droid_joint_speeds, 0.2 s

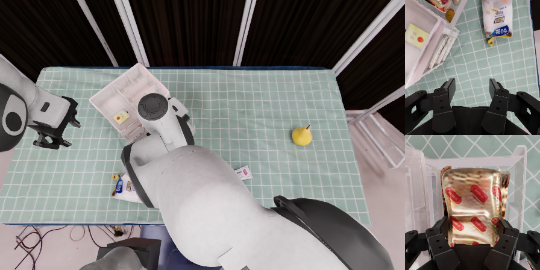R joints 65 23 -23 -124 13 156 28, 464 146 115, 18 9 -98, -63 -76 -18, 68. L joints 4 -25 15 -147 7 122 69, 379 383 286, 1 0 -100, -98 18 -1, 50. Camera 178 -7 869, 36 2 -93, 8 -100 1

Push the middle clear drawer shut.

[-0.04, 0.00, 0.04, 0.01, -0.03, -0.02, 0.01, 0.07, -0.02, 0.03, 0.00, 0.02, -0.01, -0.01, -0.03, 0.41]
